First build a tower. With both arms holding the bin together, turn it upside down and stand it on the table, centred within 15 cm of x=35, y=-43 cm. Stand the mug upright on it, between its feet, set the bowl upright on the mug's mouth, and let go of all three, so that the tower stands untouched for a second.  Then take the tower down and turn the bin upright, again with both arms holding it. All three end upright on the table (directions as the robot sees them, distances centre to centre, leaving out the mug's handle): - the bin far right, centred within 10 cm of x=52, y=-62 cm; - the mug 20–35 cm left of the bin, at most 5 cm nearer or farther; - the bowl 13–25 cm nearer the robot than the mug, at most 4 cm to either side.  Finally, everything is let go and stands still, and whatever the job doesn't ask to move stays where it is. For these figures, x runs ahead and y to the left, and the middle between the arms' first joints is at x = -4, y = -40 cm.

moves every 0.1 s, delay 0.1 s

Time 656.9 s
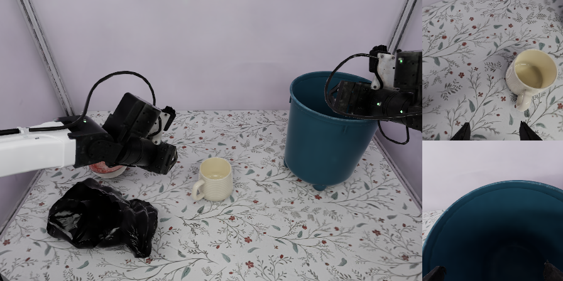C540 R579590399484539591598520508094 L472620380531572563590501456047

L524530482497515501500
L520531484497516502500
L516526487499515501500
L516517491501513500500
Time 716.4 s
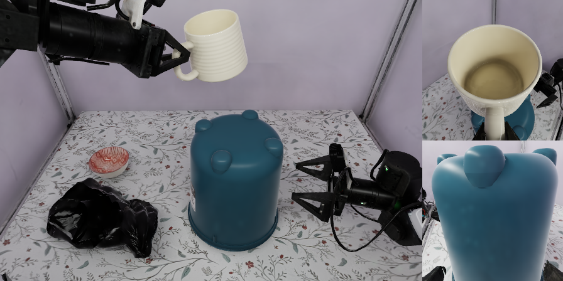C540 R544620361405504531531501595094 L489548362571542557563498422016

L531547509493499510490
L524546514494497511490
L521543515495497510490
L522541514496497509490
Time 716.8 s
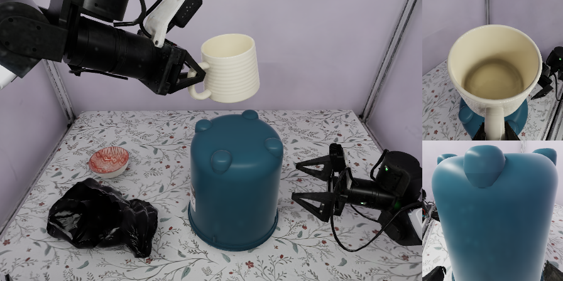C540 R544620361405504531531501595094 L494556359569551552562498421016

L522537513496498508490
L522535514497498507490
L521536515497498507490
L521535515497498507490
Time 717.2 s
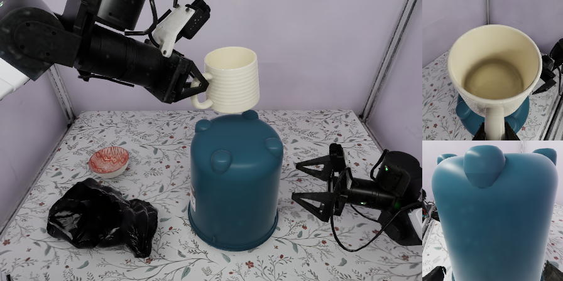C540 R544620361405504531531501595094 L495560359566555551562498422016

L521534514497498506490
L521535513497499507490
L521533513498499506490
L519531513498499506490
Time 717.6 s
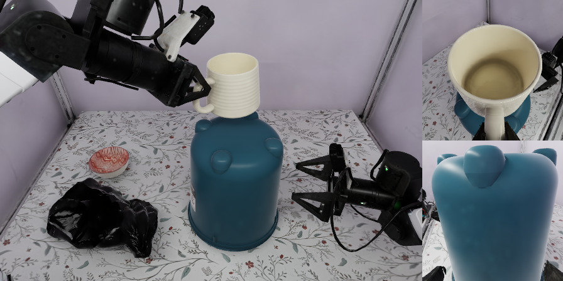C540 R544620361405504531531501595094 L496562360565557550562498422016

L518528513499499505490
L518528513499499505490
L518528513499499505490
L518528513499499505490
L517526513499499505490
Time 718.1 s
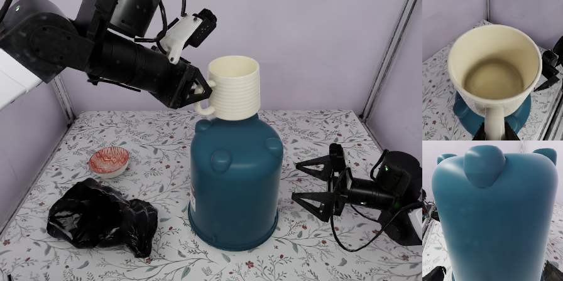C540 R544620361405504531531501595094 L497564360564559550562498422016

L513518510500499503490
L507505506
L501493502502500498490
L499487499503500496490
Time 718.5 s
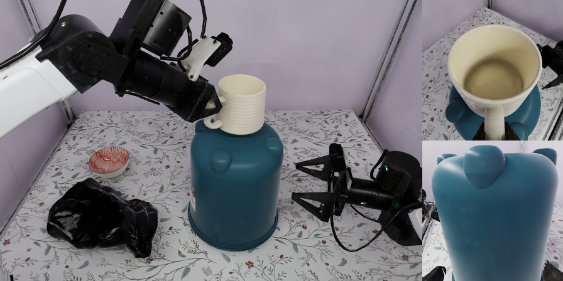C540 R544620361405504531531501595094 L501573363559564549563500423016

L498488499502500497490
L497490498
L496492497
L496493497
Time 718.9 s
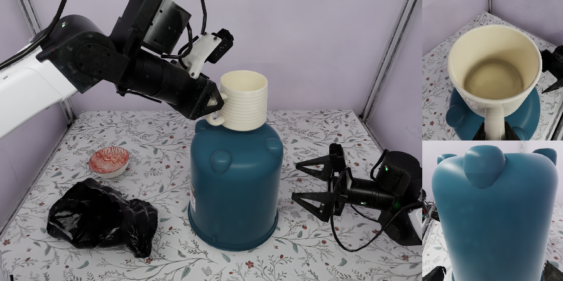C540 R544620361405504531531501595094 L502572364561562550563500423016

L496493497
L496493497
L496493497
L496494497
L497496498
L498499498
hold
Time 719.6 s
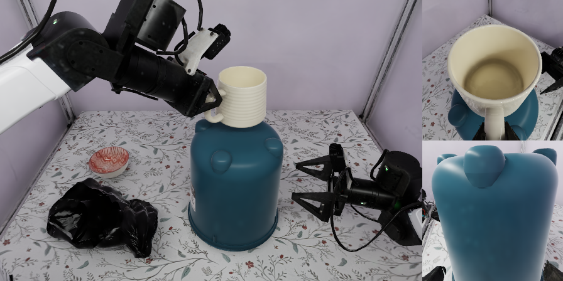C540 R544620361405504531531501595094 L501569363562560550563500423016

L500504500
L501504500
L501503500
L501502501
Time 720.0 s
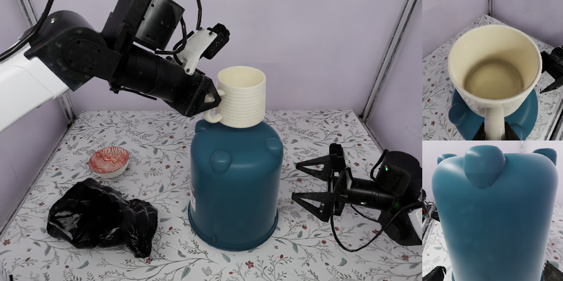C540 R544620361405504531531501595094 L500569363561561550563500423016

L502503501
L502503501
L501512503500503501490
L500520504501506501490
L500521504501506501490
L500520503501506500490
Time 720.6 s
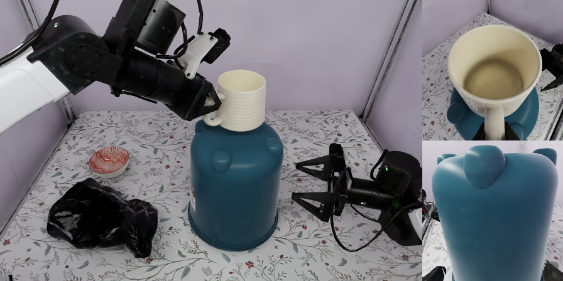C540 R544620361405504531531501595094 L500573362561562549562501422016

L502511505502505497490
L502508505503505496490
L502506504503504496490
L502503504503503496490
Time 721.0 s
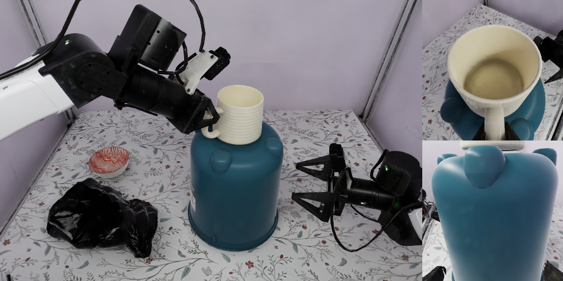C540 R544620361405504531531501595094 L500579363561564546559501420016

L502503503502503497490
L502505503502503497490
L501507503501503497490
L500509503501502498490
